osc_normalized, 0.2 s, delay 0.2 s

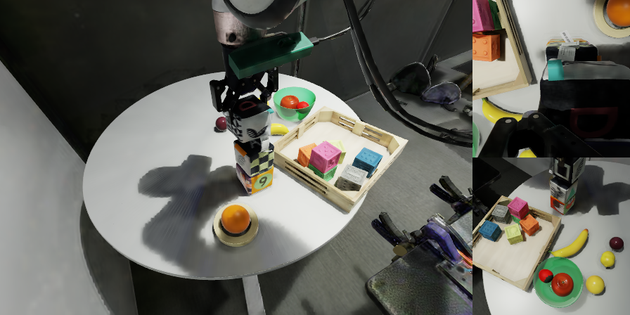R 551 336 236, -1 -2 -100, 0 100 -2, 81. Camera 164 528 547, 65 -25 -72, -44 -89 -9

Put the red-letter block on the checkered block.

[0.001, -0.002, 0.002, 0.000, 0.000, 0.000, 0.09]
